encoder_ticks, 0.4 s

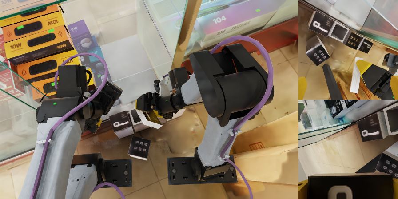R joints 12 112 27 9 -45 22, 218 4 420, 3 73 -68, -7 -68 -73, 81. L joints 3 55 30 -46 16 -50, 195 126 548, 33 -25 -91, 70 -58 42, 93. Camera 2 16 1156, 33 -3 -94, -4 -100 2
2182,3328,2359,2153,1533,2300,81,2084,2676,2390,1528,2225,1478,93

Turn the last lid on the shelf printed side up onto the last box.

2251,3477,2350,2362,1628,1900,62,2093,2674,2387,1524,2208,1481,93
